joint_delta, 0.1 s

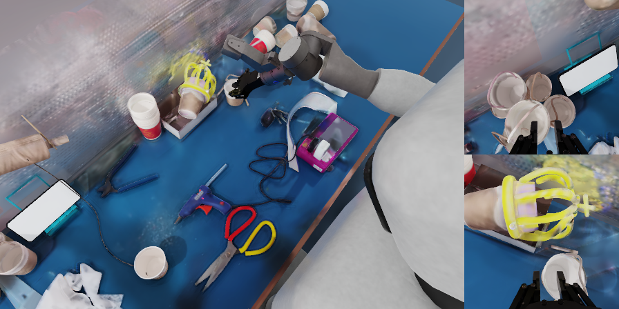R joints 17 51 -22 -102 37 55 7, 521 -286 86, 63 19 -76, 42 -90 13, 23. L joints -28 69 22 -91 -43 53 -27, 538 437 178, 63 -16 -76, -39 -91 -13, 23. Camera 114 158 765, 33 -36 -87, -72 -69 1

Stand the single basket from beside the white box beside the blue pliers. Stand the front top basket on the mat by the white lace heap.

R510484475535483474504499 L493471519522517484508499
